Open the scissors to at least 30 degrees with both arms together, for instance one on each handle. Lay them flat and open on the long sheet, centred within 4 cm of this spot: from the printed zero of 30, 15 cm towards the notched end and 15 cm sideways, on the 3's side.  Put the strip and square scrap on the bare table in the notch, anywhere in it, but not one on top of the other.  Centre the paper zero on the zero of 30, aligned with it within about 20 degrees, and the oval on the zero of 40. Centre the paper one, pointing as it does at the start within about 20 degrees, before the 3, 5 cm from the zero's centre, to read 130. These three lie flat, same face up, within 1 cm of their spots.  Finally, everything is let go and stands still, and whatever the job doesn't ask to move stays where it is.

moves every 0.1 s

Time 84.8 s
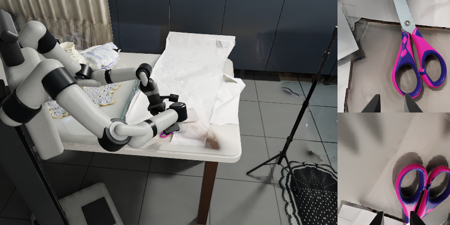C543 R501739470490597523463475590018e462663396 L497739487531590469485472405017e406688509

R500498502 L499500496
R500499502 L499499496
L499500497
L499501497
hold
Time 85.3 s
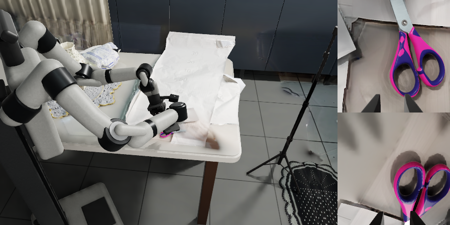C543 R501739470490597524463474589018e462663396 L497738487531590469484473405017e406687510

hold
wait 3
R499504501 L501503499
R499507502 L501507497
R497512503 L501511495
R495517502500501501500 L501513494
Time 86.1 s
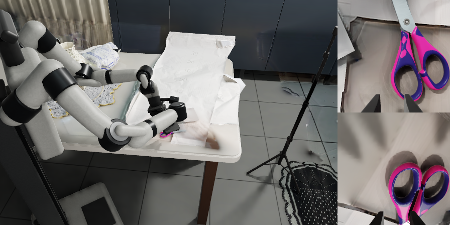C543 R501741471491597524462474589018e462664397 L497741486530590470484474405017e407687510

R495516501 L502512495
R498512501 L502510494e503495502
R500509501 L502508494e503494502
R500508501 L503505498
R499509501 L504504502
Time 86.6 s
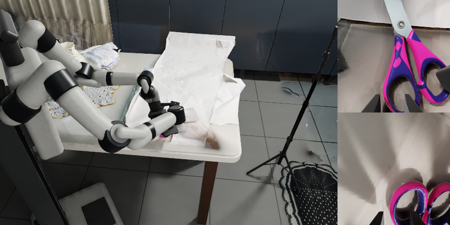C543 R500746472490597524462474589018e461667398 L497746484530590469484473405017e407686509

R499507501 L503504500
R500505501500501500483 L503503498500500500483
R500505500500501500483 L503501497500501500483
R500504499500501500493 L502501498500501500493
R501503498499501500495 L499501496499501500494
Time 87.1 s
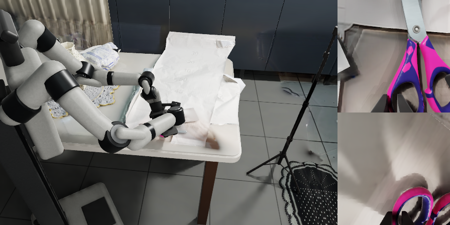C543 R499747473490596525463473589006e461669399 L498747485530591471484475405007e408684509

R501503498499501500495 L499501495499501500494
R501503498499501500495 L499500496
R501503498 L499500496
R501503498 L499501496
R501503498 L499501497
R501503498 L499501497
R501503498 L499500497
R501503498 L499500497
R501503498 L499501497
R501499497 L498497497
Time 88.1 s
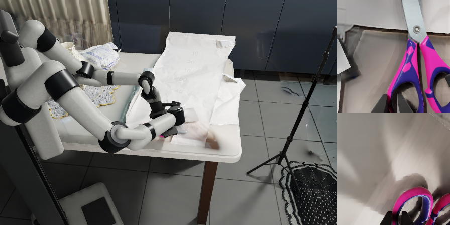C543 R499747473490596525463473589006e461668399 L499747485530591471484475405007e408684510

R501494497 L498492498
R497486500 L496484500499502500494
R497479501 L495477503499504500494
R490481508499502499495 L489478513499510500494
R482486514 L483483521499515500494
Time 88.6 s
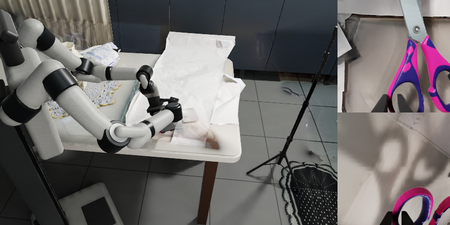C543 R494741475489596524464473589006e461665395 L495741488527591468474475407007e406680516

R472492520500503499495 L474489528499521500494
R467495522499504499495 L471492533499524500494e484449545
R465496525500504499495 L470492536500526500494e483448538
R466496526500504499495 L471491536500526500494
R466496525500504499495 L472492534500526500494
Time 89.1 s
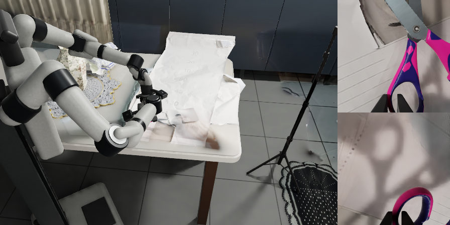C543 R475739487490596525468473591006e460666393 L480739504511591459436475427007e398660534

R466497524499504499495 L472493532500526500494
R471498521499503499495 L476495527500523500494
R475500519499503499495 L480497523500519501494
R484505513 L486502516500514501494
R490509508 L489506511499510500494
